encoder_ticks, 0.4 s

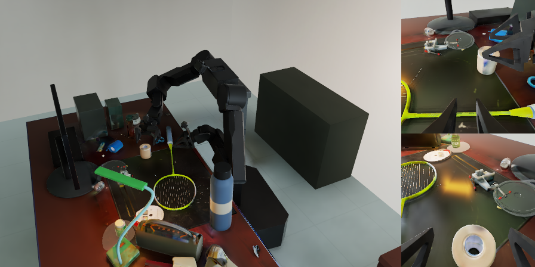R joints -51 32 83 -107 -57 -16 19, 529 40 92, 46 79 -41, 86 -52 -2, 89. L joints 13 -39 -84 137 -16 73 -56, 387 130 109, 91 -19 -38, -21 -98 -1, 22. Torso joints 100. Base. Camera 749 1665 1252, -25 -79 -56, -95 31 0
1464,2414,2998,826,1398,1871,2268,89,2198,1602,1090,3606,1870,2882,1415,22,100,0,0,2048

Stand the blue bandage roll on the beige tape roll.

1316,2414,2978,864,1256,1906,2552,90,2198,1602,1090,3606,1870,2882,1415,23,100,0,0,2048
